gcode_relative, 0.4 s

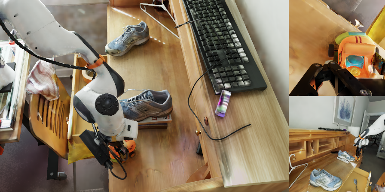R 523 -421 186, 0 1 -100, -54 84 1, 63. Camera 582 -834 1171, 7 55 -83, 99 -12 0

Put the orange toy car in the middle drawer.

G91 G1 X-29.1 Y25.7 Z62.4 A0.0 B-0.1 C-10.8 S23.0
